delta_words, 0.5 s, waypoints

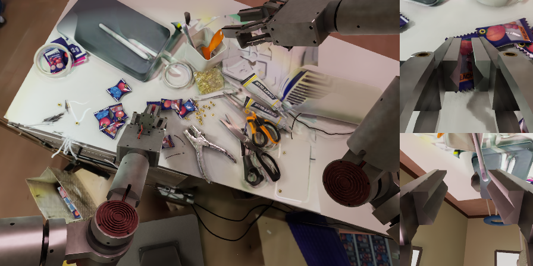R 141 405 345, -44 75 49, -65 11 -75, 39. L -24 614 223, 10 68 73, 99 0 -14, 10. Camera 640, 15 95 26, 99 -16 0

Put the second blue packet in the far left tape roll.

R left 2 down 2 near 2 tipaway 0 open 1 L left 1 down 1 near 6 ccw 1 close 1
